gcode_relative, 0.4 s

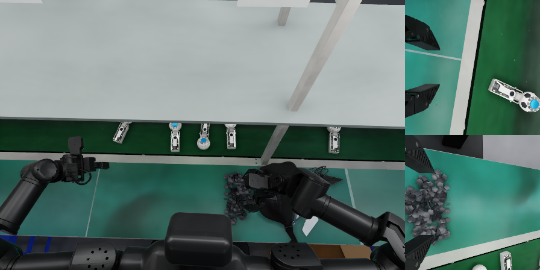R 285 -169 145, 0 47 -88, 100 0 -1, 108. L 377 474 103, 25 5 -97, 17 -98 0, 66. Camera 38 -19 1224, 42 2 -91, 5 -100 0

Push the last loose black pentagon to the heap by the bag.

T1 G91 G1 X-0.8 Y-7.7 Z5.4 A-1.1 B0.2 C0.3 S107.8
T2 G91 G1 X0.0 Y0.0 Z0.0 A0.0 B0.0 C0.0 S66.1
